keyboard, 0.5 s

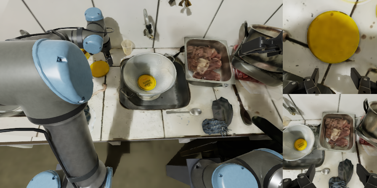R 363 350 316, -1 90 44, 100 1 0, 88. L -194 711 573, 0 100 0, -43 0 90, 71. Camera 901, 1 90 44, 100 -1 0

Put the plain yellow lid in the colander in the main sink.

L> a3 f30 s4 e1 x1
